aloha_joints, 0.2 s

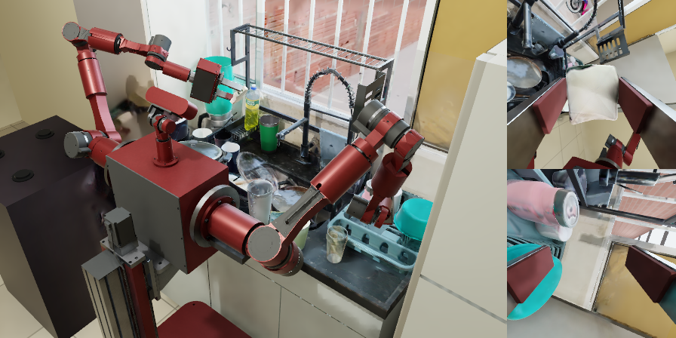R joints 37 73 -79 -117 -22 57 65, 583 -417 230, 91 31 -27, 19 27 94, 80. L joints -69 53 32 -122 76 -14 74, 391 90 483, 53 -78 -33, -17 -48 86, 53. Camera -634 -850 1125, 63 53 -56, 64 -76 0
[-1.201, 0.926, 0.556, -2.124, 1.323, -0.237, 1.294, 0.58, 0.649, 1.274, -1.386, -2.045, -0.381, 0.994, 1.132, 0.87]

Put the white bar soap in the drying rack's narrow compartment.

[-1.204, 0.927, 0.562, -2.126, 1.336, -0.235, 1.284, 0.40, 0.661, 1.311, -1.268, -2.021, -0.567, 0.988, 0.958, 0.85]
